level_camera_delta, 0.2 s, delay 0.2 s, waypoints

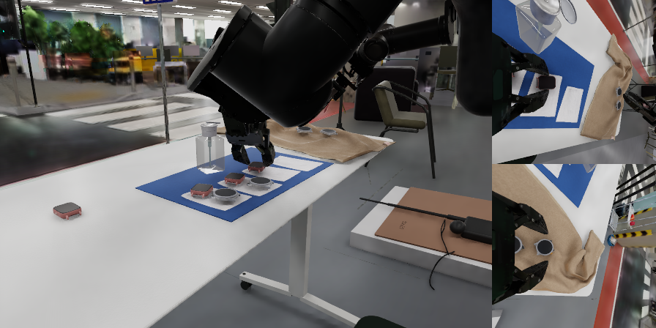R 209 245 1273, -63 76 14, 22 0 98, 71. L 26 282 885, 18 77 61, 96 0 -29, 39. Camera 306, 0 30 95, 100 0 0

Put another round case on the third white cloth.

R500504500503499500501 L500499499500500500513
